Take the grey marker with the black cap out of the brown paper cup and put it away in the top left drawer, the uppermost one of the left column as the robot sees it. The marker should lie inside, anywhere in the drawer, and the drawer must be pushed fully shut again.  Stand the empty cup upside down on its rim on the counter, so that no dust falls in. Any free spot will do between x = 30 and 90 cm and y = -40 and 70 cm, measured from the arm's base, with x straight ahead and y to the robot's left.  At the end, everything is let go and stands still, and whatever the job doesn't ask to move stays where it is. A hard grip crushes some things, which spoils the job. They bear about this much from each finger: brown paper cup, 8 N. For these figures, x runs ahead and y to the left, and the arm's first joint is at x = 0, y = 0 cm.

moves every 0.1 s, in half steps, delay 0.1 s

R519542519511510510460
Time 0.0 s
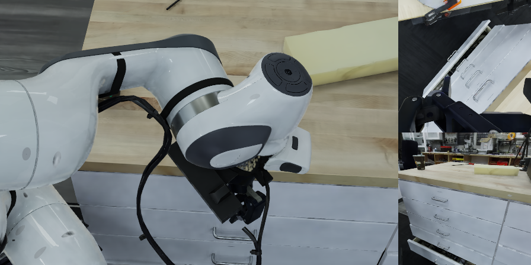C552 R505730392479597509441480578088e418631335

R537584539521522520460
R554612547525524524460
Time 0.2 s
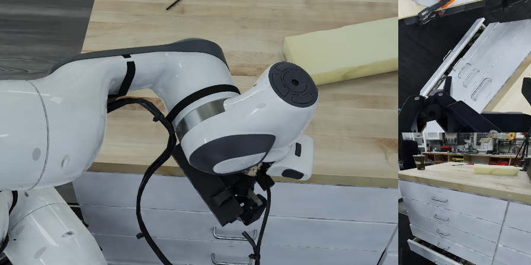C552 R508739395472594518450470581074e427628339

R554600551524522521460
R550588550526524522465
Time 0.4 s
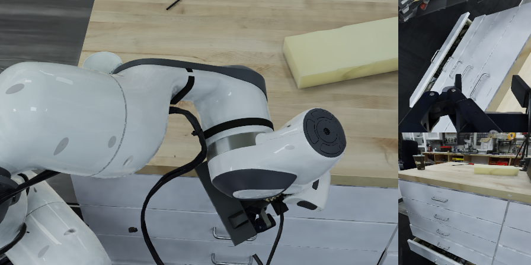C552 R512748399468591526458462582059e438625345

R552594546524524521475
R554600547524522521486
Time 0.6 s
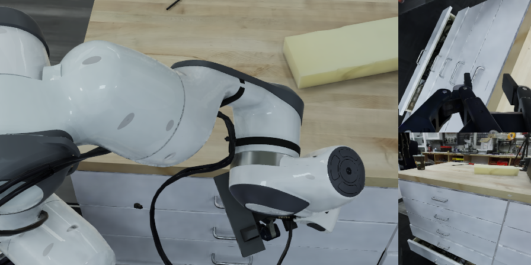C552 R518760405463584540473449581033e456625361

R552598550526522522500
R550594550527522520500
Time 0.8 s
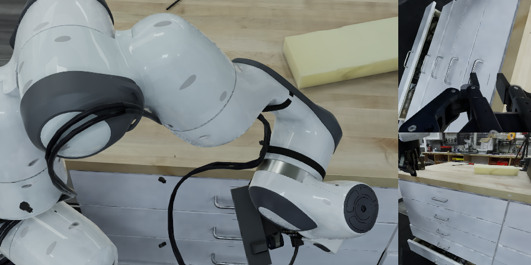C552 R522768409460578548481442579029e468628374

R545590548523520519500
R529582549518516515500
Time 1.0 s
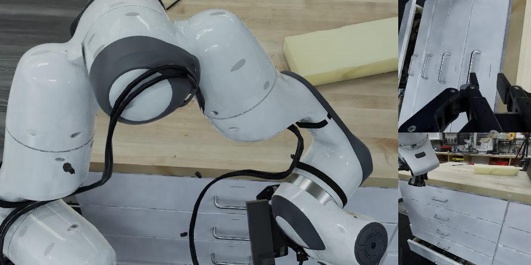C552 R527781414459569560495433574029e484640389

R519580549515514512500
R502574549510510508500
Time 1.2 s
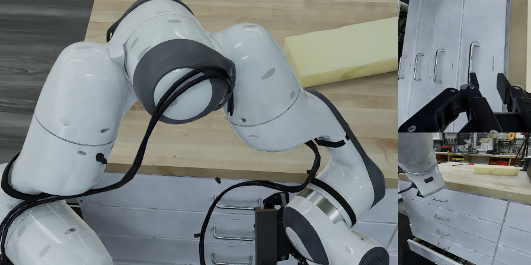C552 R529787418459565564500430571029e490646393

R494570547507504505500
R483564547
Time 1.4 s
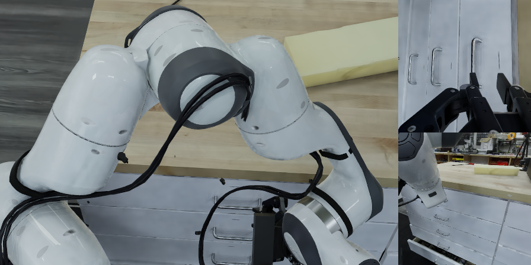C552 R528797424459561568505427568029e496654397

R479566548
R486538527
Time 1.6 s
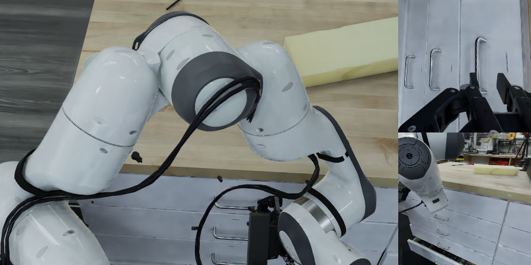C552 R526802428458561568505427568029e498658399

R499510508
R508492496
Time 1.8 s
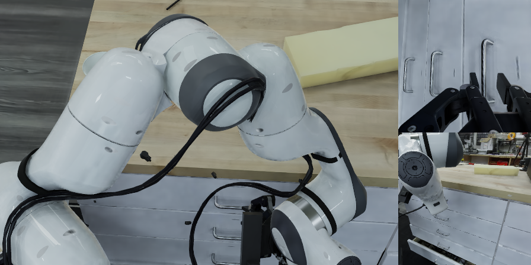C552 R524806431459561568505427568029e498660401

R501496498
R496500501
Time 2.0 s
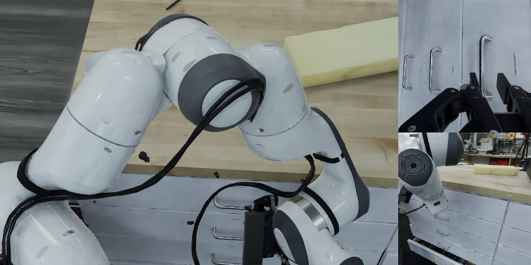C552 R525805430459561568505427568029e498660401

hold
hold
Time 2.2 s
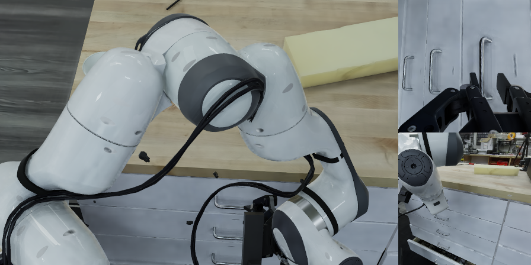C552 R525805430459561568505427568029e498660401

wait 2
R491516518
R480530538
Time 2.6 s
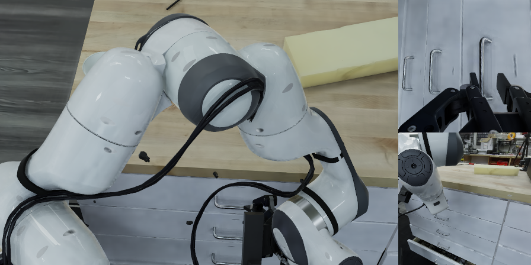C552 R525805431459561568505427568029e498660401

R476542544
R478538539
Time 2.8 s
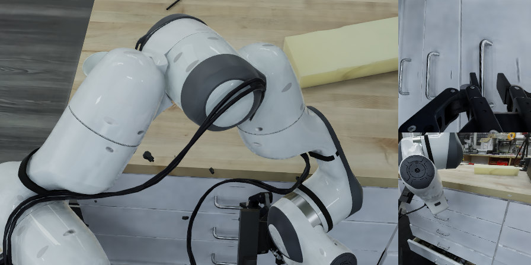C552 R521810436458561568505427568029e498662404

R487526529
R489522526
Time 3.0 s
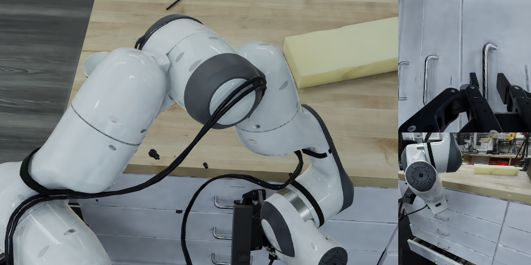C552 R520812439458561568505427568029e498664405

R495514515501502498471
R500506506501502498471
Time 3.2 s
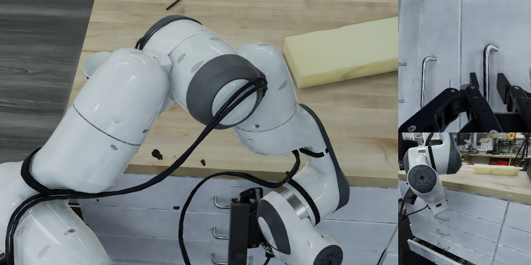C552 R519814441459561568505427568027e499665406

R503500499501500498475
R501498498500500500486
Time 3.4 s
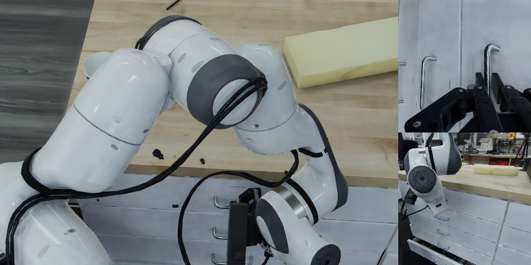C552 R519814441459561568505427568009e499665406

R501500498500500500492
R500500500500500500492
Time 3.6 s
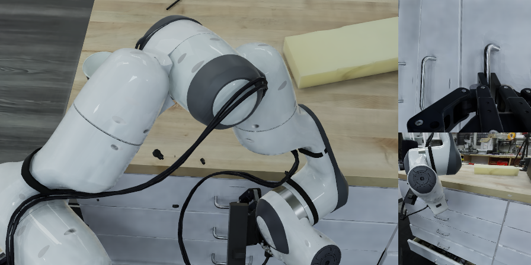C552 R519814441459561568505427568009e499665406

R499500485500500500492
R497500471
R497502454
R497502444
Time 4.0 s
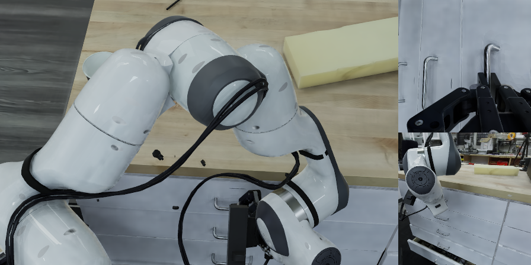C552 R519814438459560568505427568009e499665405

R496502439
R497502442
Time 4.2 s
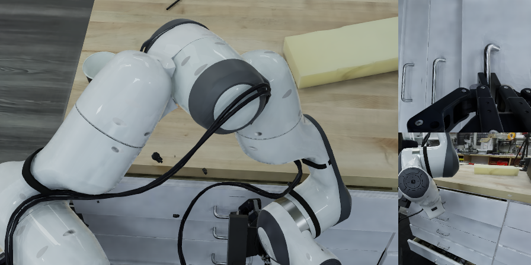C552 R518814433459560568505427568009e500665404

R496500446
R498500446
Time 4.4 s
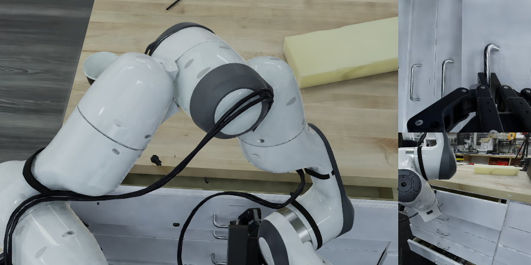C552 R518814427459560568505427568009e502665402

R497500448
R496500450
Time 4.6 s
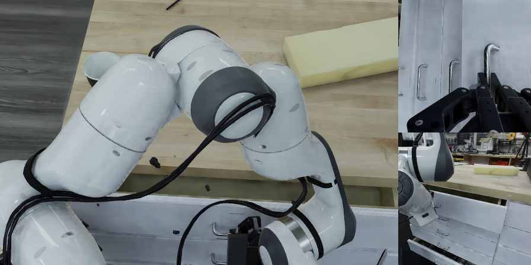C552 R517814422459561568505427568009e503665400

R498500457
R498500463
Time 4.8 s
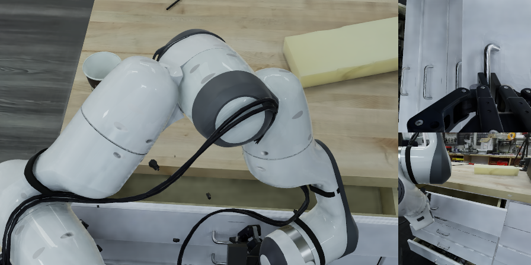C552 R517814416459561568505427568009e504665398

R498500480
R500500494
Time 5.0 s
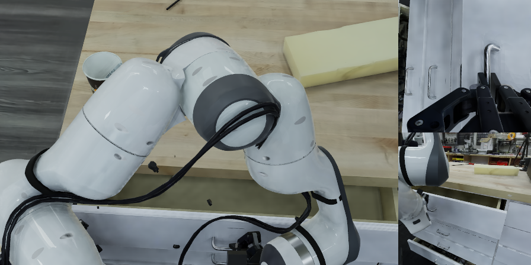C552 R517814414459561568505427568009e504665397

hold
hold
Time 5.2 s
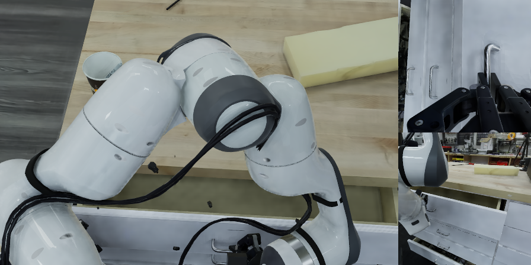C552 R517814414459561568505427568009e505665397

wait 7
R502500501500500500520
R502500501500500500520
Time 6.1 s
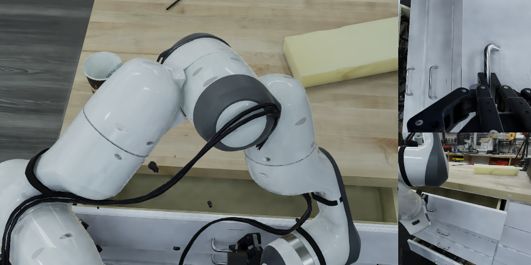C552 R517814414459561568505427568010e505665397

R500500500500500500518
R495502496498500499508
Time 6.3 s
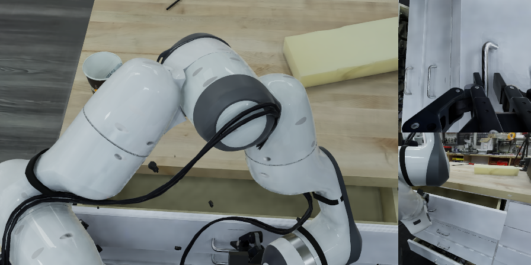C552 R517814414459560568505427568025e505665397

R504474482
R517446470
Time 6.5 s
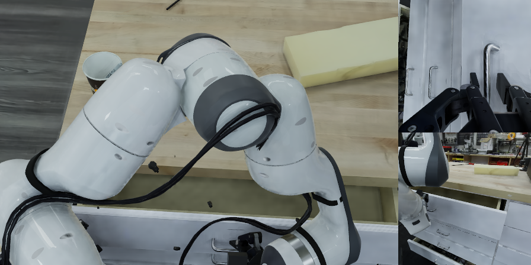C552 R517813413459561568505427568028e504664396

R514410473500498500500
R503400486500496500500
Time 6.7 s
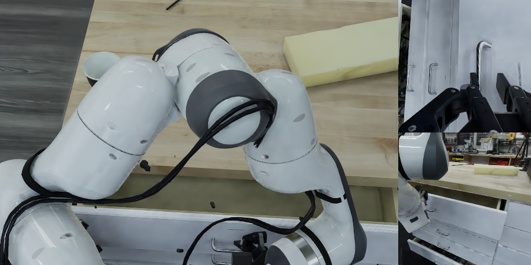C552 R520807411460561568504427568028e502660395

R484402509496484499500
R474404520493476495500
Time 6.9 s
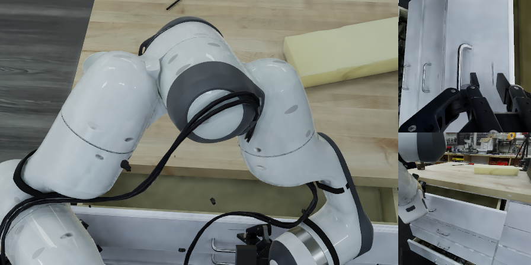C552 R519794410457561566500427568028e495649391

R462414535487464493508
R454420541486458491508
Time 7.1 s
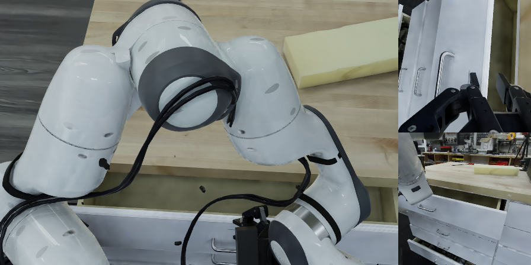C552 R517787413452564560493428569030e488643390

R448432552484448490506
R445438555485442488500
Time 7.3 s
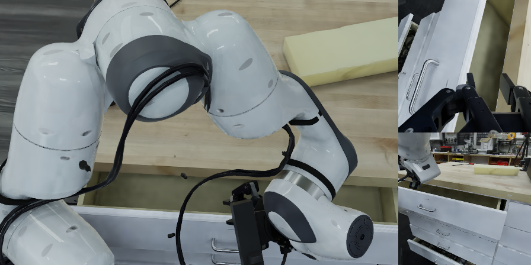C552 R510776420443569544473433569037e477635388

R446442557483440488500
R448440558484442486500
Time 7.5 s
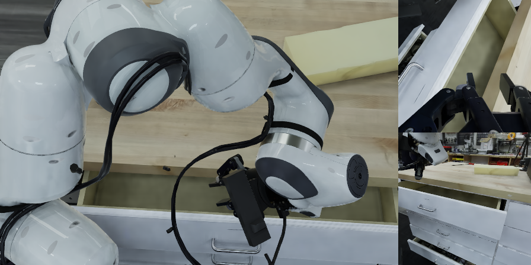C552 R506772425439573531459437566037e472632387

R448438558484442486500
R446438557486442486500
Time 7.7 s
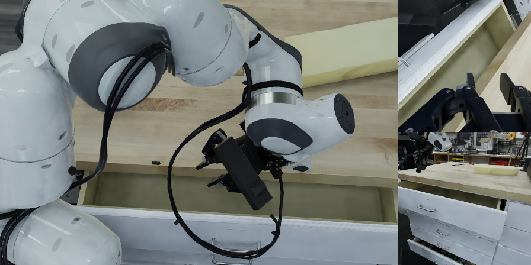C552 R498764434438578508437445555037e464629386

R450444557488442485500
R452448557491442484500
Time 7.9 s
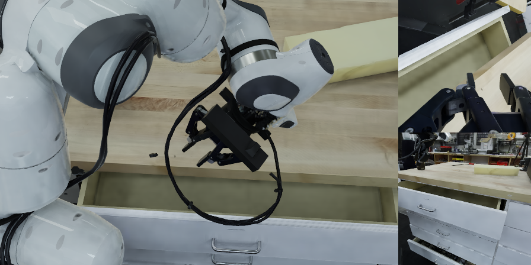C552 R494759439441581496427449545037e461628386

R452452557493442483500
R453452560498442482500
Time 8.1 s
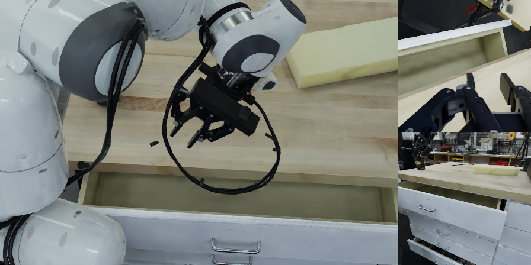C552 R488754445449584481415455528037e458628387

R454458558500444481500
R457460557505442480500
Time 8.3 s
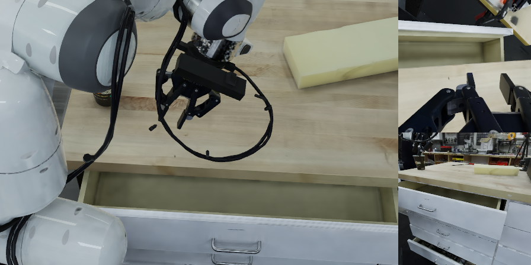C552 R481748454463588469408462503037e454627388

R454460558505440480500
R455460561505442480500
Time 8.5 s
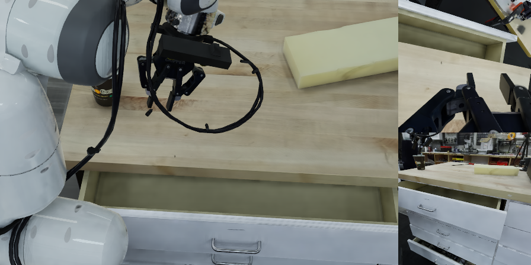C552 R477745459474590465407467486037e451627388

R455462561505442480500
R457464561505442480500
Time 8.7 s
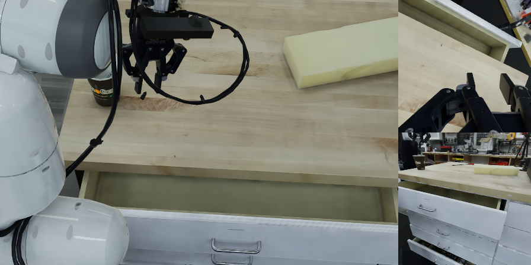C552 R471740468492592463412476459037e448627389

R456472563507444481500
R455478567508444484500
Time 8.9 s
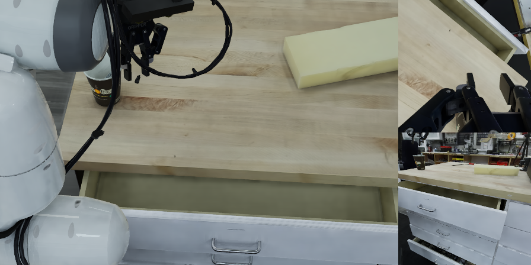C552 R465736475506593465422483440037e445627390

R454494569510444484500
R451502572512444485500
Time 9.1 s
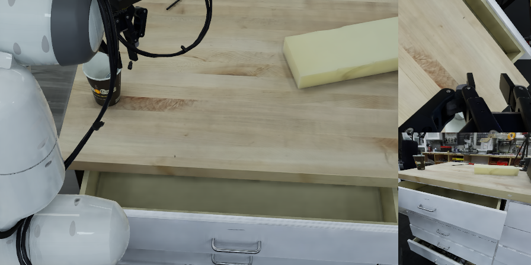C552 R459735482518594471436489424037e442627391

R450514576515444488500
R450522576514446490500
